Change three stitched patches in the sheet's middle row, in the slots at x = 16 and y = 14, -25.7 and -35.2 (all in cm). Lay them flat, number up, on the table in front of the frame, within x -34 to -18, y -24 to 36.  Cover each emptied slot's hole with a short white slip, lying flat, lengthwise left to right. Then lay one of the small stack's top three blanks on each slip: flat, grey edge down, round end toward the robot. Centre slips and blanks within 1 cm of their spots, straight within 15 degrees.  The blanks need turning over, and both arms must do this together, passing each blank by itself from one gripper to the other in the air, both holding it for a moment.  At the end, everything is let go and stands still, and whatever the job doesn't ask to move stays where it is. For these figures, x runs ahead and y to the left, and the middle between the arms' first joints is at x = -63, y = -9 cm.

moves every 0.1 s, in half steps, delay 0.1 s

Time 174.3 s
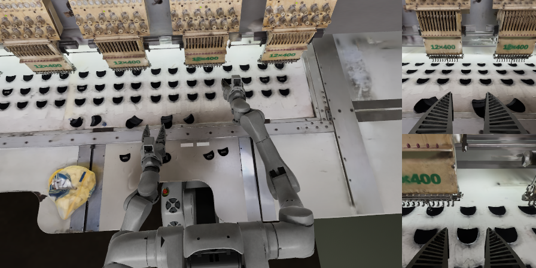C568 R536782437496559581600502504068e563740289 L443766364495540592600498506061e411736211

R500496490
R502496489
R501498494
hold
hold
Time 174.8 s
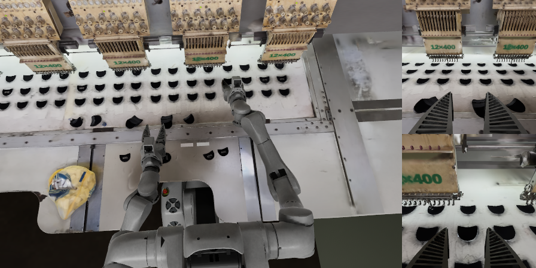C568 R536781435496559581600502504068e564741288 L443766364495540592600498506061e411736211

hold
hold
hold
hold
hold
hold
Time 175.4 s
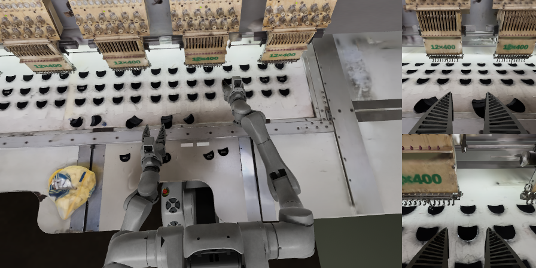C568 R536781435496559581600503504068e564741288 L443766364495540592600498506061e411736211

hold
hold
hold
hold
hold
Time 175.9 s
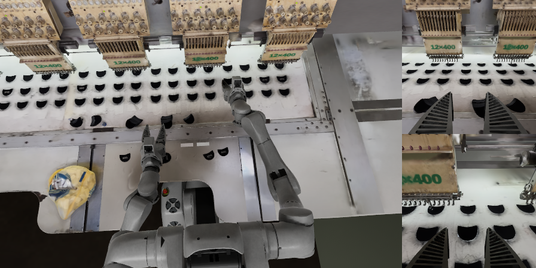C568 R536781435496559581600503504068e564741288 L443766364495540592600498506061e411736211

hold
hold
hold
hold
hold
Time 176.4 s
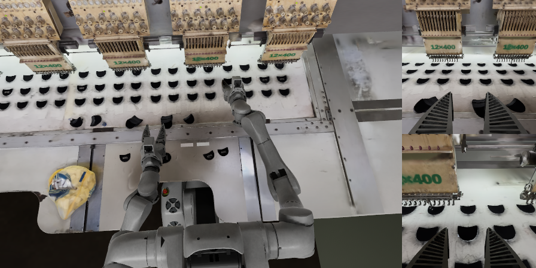C568 R536781435496559581600503504068e564741288 L443766364495540592600498506061e411736211

done
